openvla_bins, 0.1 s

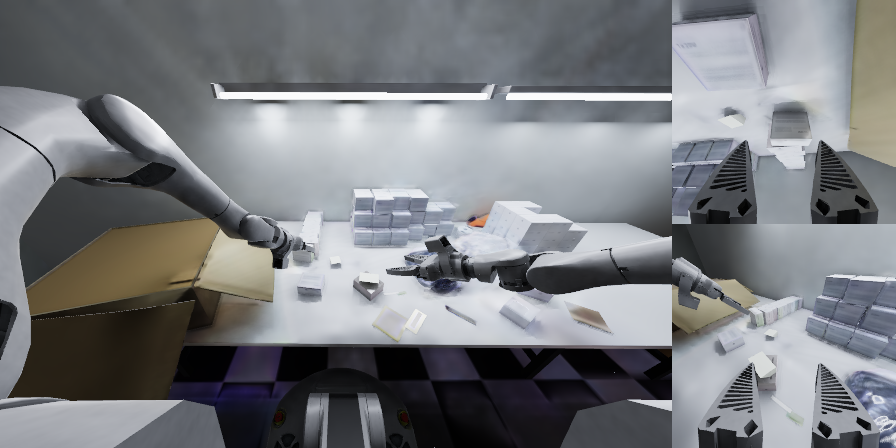R 238 154 735, -54 15 83, 77 -32 56, 107. L -161 113 873, 15 25 96, -98 -10 18, 118. Base. Camera 654, 0 -86 -50

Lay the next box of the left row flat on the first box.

128 128 128 128 128 128 230 127 127 130 129 129 128 255 128 128 128
